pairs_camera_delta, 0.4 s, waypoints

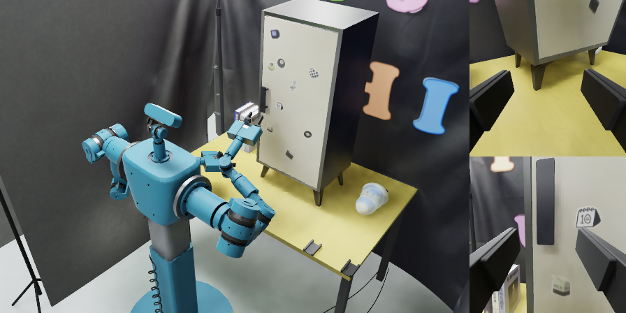R 102 -193 2025, 49 -74 46, 85 30 -43, 54. L -16 24 2240, 96 -1 28, 24 55 -80, 66. Base. Camera 1454, 0 -83 -56

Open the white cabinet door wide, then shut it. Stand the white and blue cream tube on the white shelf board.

R: position x=-10 y=+15 z=-7 rotation rx=-0.1 ry=-0.3 rz=+0.0 grip=+1 | L: rotation rx=+0.1 ry=+0.0 rz=-0.1 grip=+1 | base forward=+0 left=+0 turn_left=+0.0
